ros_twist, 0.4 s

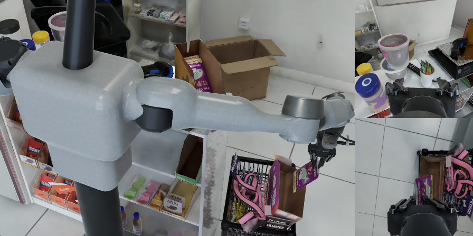R 472 -608 -74, 17 3 -99, -23 97 -1, 16. L 302 441 241, 76 -33 -57, -41 -91 -2, 89. Camera -754 -606 1094, 70 31 -64, 41 -91 0

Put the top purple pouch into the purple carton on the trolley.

right_twist: {linear: {x: -0.007, y: 0.034, z: -0.153}, angular: {x: 0.15, y: -0.03, z: 0.00}}
right_gripper: {position: 0.001}
left_twist: {linear: {x: 0.000, y: 0.000, z: 0.000}, angular: {x: 0.00, y: 0.00, z: 0.00}}
left_gripper: {position: 0.089}
